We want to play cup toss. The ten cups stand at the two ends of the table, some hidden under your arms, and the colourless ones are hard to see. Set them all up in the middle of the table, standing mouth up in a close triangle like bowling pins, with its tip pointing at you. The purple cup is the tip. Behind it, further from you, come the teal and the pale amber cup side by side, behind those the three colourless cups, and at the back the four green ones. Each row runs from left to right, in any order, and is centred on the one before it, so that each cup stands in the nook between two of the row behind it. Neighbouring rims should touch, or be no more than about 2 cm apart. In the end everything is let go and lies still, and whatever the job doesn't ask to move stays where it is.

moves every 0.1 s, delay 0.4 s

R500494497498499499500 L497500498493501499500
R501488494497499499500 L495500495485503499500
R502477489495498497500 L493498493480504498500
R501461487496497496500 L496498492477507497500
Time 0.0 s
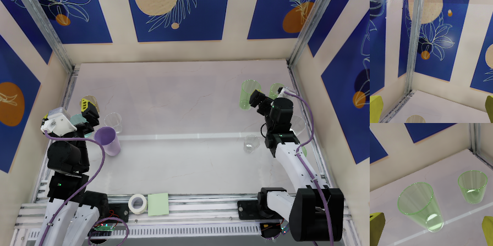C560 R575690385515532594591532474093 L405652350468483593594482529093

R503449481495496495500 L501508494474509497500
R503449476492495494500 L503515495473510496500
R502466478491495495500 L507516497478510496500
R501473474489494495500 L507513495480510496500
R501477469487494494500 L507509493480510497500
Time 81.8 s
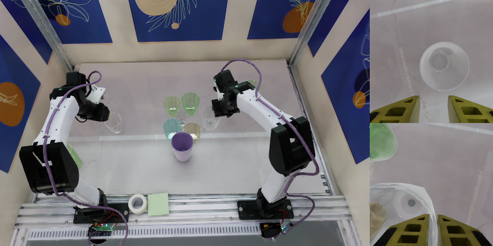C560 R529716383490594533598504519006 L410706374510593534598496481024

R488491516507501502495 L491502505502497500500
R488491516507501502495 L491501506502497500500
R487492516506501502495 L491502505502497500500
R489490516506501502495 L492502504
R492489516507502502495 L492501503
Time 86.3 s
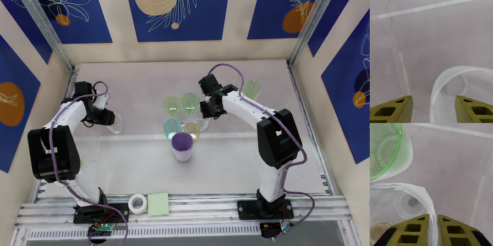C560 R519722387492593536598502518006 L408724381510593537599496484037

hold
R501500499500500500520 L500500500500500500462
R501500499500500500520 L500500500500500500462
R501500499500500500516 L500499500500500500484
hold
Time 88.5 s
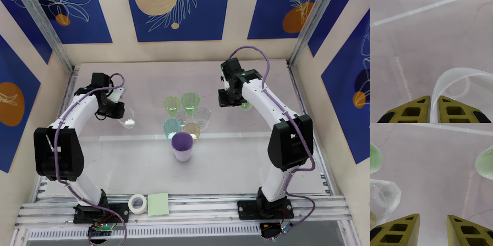C560 R539707390496594535599499513025 L425716384513592536596497473005

R527481510500495502500 L524491502499504500496
R526485510498494502500 L525492502499504500496
R530483514499493502500 L531492504499506499496
R526485511499494502500 L524492503499505499496
R527486510499494502500 L524494502499504500496
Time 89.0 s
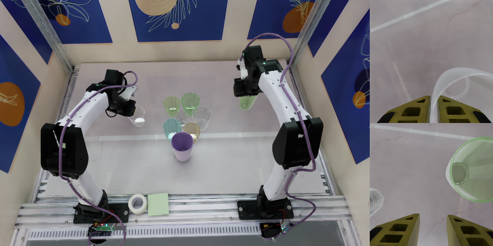C560 R552698396496592539599499512025 L436715386515592535594497466005

R525488510499494502500 L525495502499504500496
R526488512499494502500 L529495502499505500496
R523490510499495502500 L524495502499504500496
R515495507499495502500 L519496502
R507500505499494503500 L515497502500501500496
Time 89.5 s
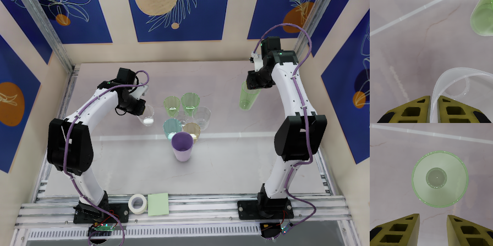C560 R564693401496592539599498514025 L446715387518593533591497459005

R502503504499494503500 L514498502
R501502505500495503500 L513497503500501499496
R503500506501496503500 L511495505
R503498506501497503500 L511493507
R503498507502497503500 L511492507502501499496
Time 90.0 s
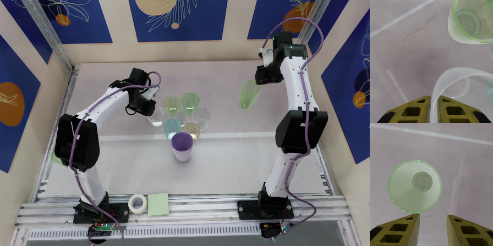C560 R572693405497593538599498515025 L456718387520593531588497453005

R503498508502497503500 L512492507503501499496
R503497508502497503500 L511493507503501499496
R502497508502497503500 L508492507503500499496
R501495508503497503500 L505491508503500499496
R500494507503496503500 L504490509503499499496
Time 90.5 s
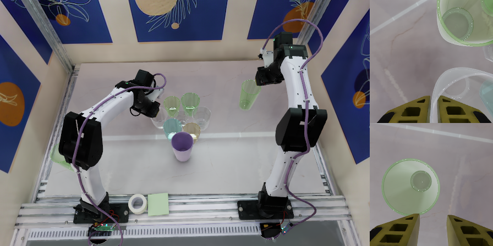C560 R573695406496593536599498516025 L459720387520594529588496452005

R499493506503496503500 L504489509503500498496
R500493506503497502500 L504489508503500498496
R500493506503497502500 L504489508503500498496
R500494505503498502500 L503491506
R499497503 L502494504
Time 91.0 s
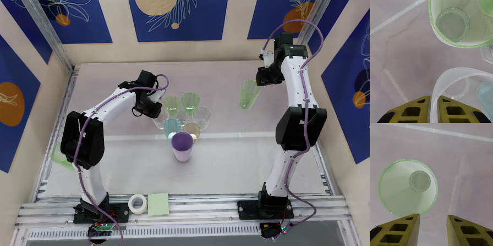C560 R574696406496593535599499516025 L461721386520594528587496451005

R499499502
R499499502
hold
hold
hold
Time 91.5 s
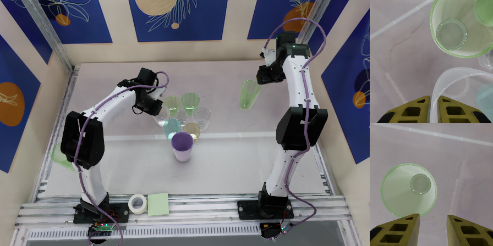C560 R574694407493592537598500518025 L462718389521593531587497451005

R501509503500500500516 L501503500
R501518506500500500516 L502506501499500501496
R501527509500500500509 L503509501
R500534509 L503510502498500501496
R500529507 L503507501
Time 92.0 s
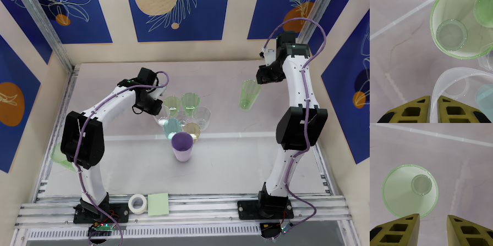C560 R574694408492592538598500519029 L462718389521593531587497452005

R499525507 L503505501
R499521506 L503504500
R499519504 L503504500
R498520503 L503505500
R498519502 L502507500
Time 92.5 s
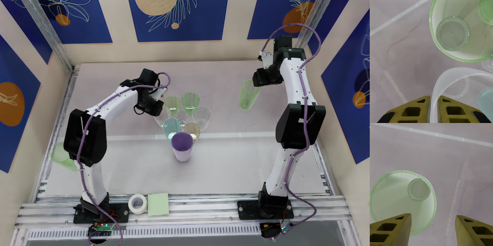C560 R574701410492592538598501519041 L462721389520594529588496452005

R497519501 L501508499
R498518501 L501508499
R498518500 L501509498
R498519500 L500510497
R497518499 L500511496
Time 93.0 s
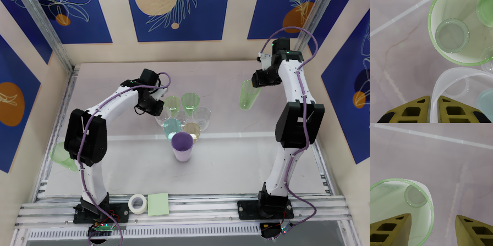C560 R574705413493592539598500519041 L463721390520593530588496452005

R498516499 L500510496
R498513498 L499510495
R498512497 L499511494
R498511496 L499510494
R499512496 L499510494
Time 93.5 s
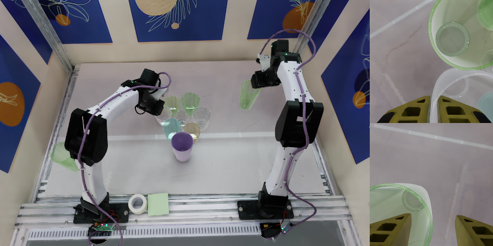C560 R574708414493592539598500519041 L463721391521593531588496452005

R499509497 L499508495
R499505499 L500504497
L500502499
hold
hold
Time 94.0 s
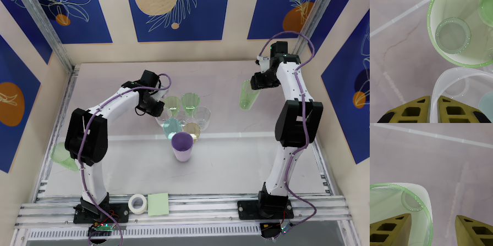C560 R574710413492592538598500519041 L463723390520593530588496452005

hold
hold
R500500499500501500460 L500500500499500500521
R500500499500500500460 L500500500499500500521
R500499499500500500482 L500500500499500500516
R500498498499500499495
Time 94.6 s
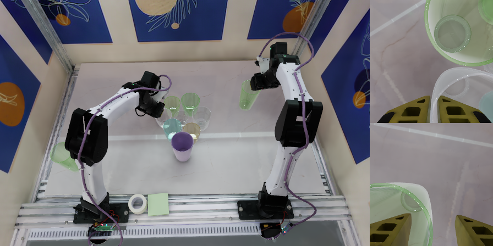C560 R574711413492592538598500518041 L463724389520593529587496452005

R500497498499500499495 L500497500
R500496498 L499495500
R500494498 L498487498
R501493498 L496480495
R500489498 L490468489
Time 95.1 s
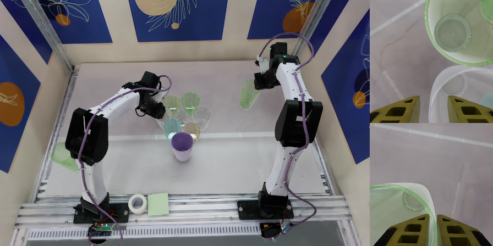C560 R574711414492592538598501518006 L463724389520594529587496452024

R499484498 L484458484500498500500
R499483498 L484457485
R498480498 L478453482503497499500
R496479498 L469457479503494499500
R495478498 L461462474502492500500
R493479499 L456472469501491501500
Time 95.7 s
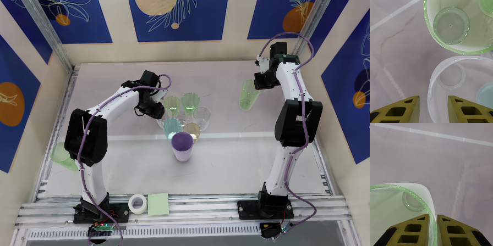C560 R574711413492592538598501518006 L462721386519595526587496452024

R492479498 L455479466499490501500
R491480498 L454484466499490501500
R494483498 L464487474499491501500
R492483498 L464486474500491501500
R490484497 L463486472500490501500
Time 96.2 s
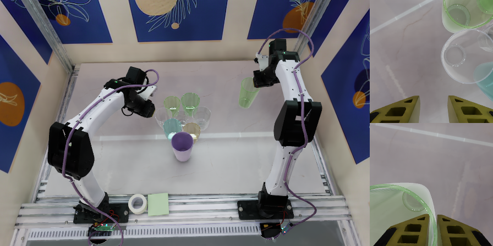C560 R572707413492592538598501518006 L453709380519593531590496457024

R487483497 L457486467500488501500
R490483498 L465486473500490501500
R489482498 L466487473500490501500
R488482499 L464490470499489502500
R485483498 L458490465499487502500
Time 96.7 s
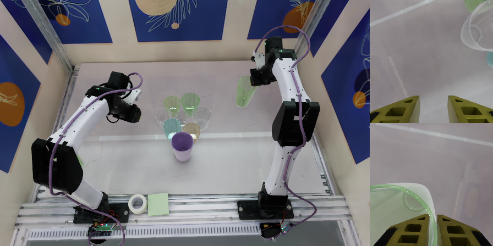C560 R568705413492593537598501519006 L440706372515593533595496468024

R488482498 L466490470500489502500
R487484498 L467489471500489501500
R488484498 L466491469499489501500
R485484498 L460491465498487501500
R488483499 L470492469499491501500
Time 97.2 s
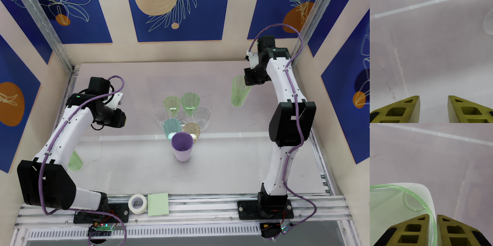C560 R562704413491593536598502519006 L427701364510593535598497481024

R488484499 L471492468499492501500
R487485498 L470494467498492501500
R485486498 L464493463498490501500
R488487498 L475494469499493501500
R488487498 L477494468499494500500
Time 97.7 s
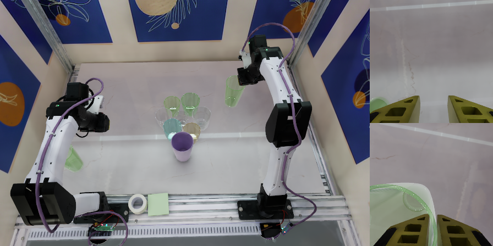C560 R555703412491593536598502519006 L414697357503592538600497498024

R489487498 L476494467498494500500
R486488497 L468493464498492500500
R489488498 L480493470499496499500
R488489497 L482490472501498499500
R489490497 L481487472502498499500
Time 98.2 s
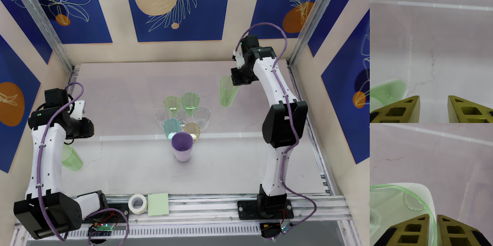C560 R549702412491593536598502519006 L401695349496593538599499513024

R487491497502502498495 L473484469502495500500
R490491497 L483484477503498500500
R489493496 L485486479503500500500
R491494496 L487489480503501500500
R492495496 L483490479502500500500
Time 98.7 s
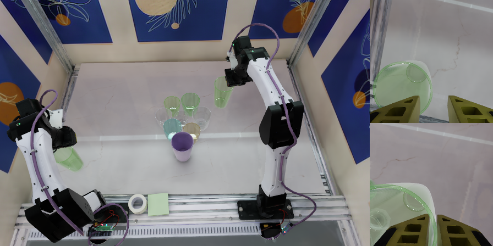C560 R543702411491593536598502519006 L387694339491594534596500527024

R492494497503501499496 L487491484502501500500
R494492499504501499496 L492492489502503499500
R495491500504501499496 L496497493502503498500
R495489501505501499495 L498499495502503499500
R495488500505501499496 L500501497502502499500
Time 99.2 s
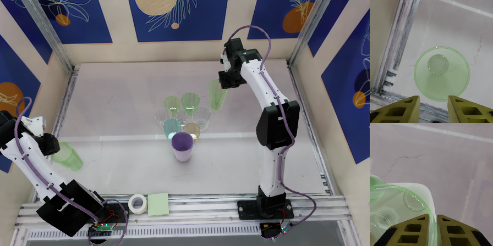C560 R537704408492594534598502519006 L376691331486593534593501535024

R495489500505501499496 L500502497502502499500
R496488500505501500496 L499504497502501498500
R496487500506502500496 L498506498503501498500
R496486500506502500496 L498507499503501499500
R497483501506501500496 L499505500503501500500
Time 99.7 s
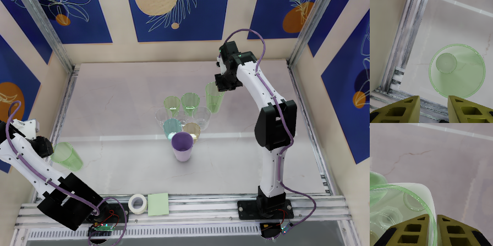C560 R534706407492594533598502519006 L372691329486593534593501536024

R499478503507501500496 L500502501503502500500
R501478504507501500496 L500500501503502500500
R502478504507501500496 L501500501503502500500
R502478503507501500496 L501500501503501500500
R502478503507501500496 L501500501503501500500
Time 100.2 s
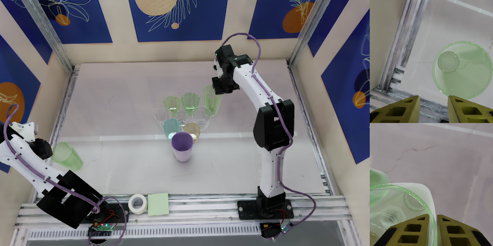C560 R532710405492595531598502519006 L371694327487594533593500537024

R502479502506501500496 L501499501503501500500
R501480501506500500496 L502499501
R501485501504500500496 L502498501
R500492501 L502498500
L501497500
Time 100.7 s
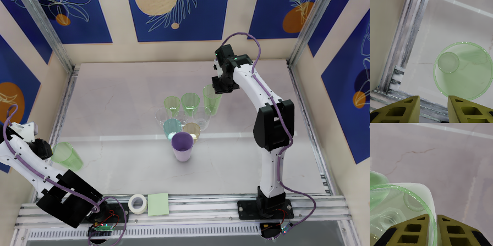C560 R532709406493594533598501518006 L371694328488593534593499536024

L500498499
L500499499
hold
hold
hold
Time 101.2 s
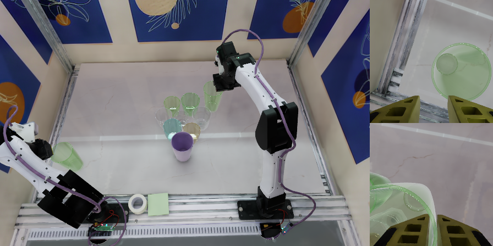C560 R532704406493592538598500518006 L371694328488593536593498535024

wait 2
R498504500 L499509502500500500517
R496507500499500501496 L499517505500500500517
R496510500 L498525508500500500509
R496512500 L496525511
R497513499498500502496 L495516511
R498516498497500502496 L494513511
